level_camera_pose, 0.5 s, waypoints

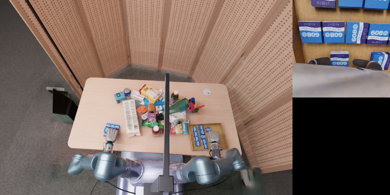R 532 1286 370, 0 100 1, -9 -1 100, 43, tips -28 92 115, -46 131 134, -46 75 91, -54 66 72, -70 68 55. L -251 1272 390, 3 98 21, 16 -21 96, 32, tips -5 94 117, 12 125 139, 18 75 88, 38 80 89, 57 85 83. Camera 1308, 0 86 51, 100 -1 0
R633822342500600501491499600043t500500500i500500500m500500500r500500500l500500500 L437818348503598521516479596032t500500500i500500500m500500500r500500500l500500500

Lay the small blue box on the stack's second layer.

R633823342500600500491499600050i500499500 L438819348503598521517479596011t500499501
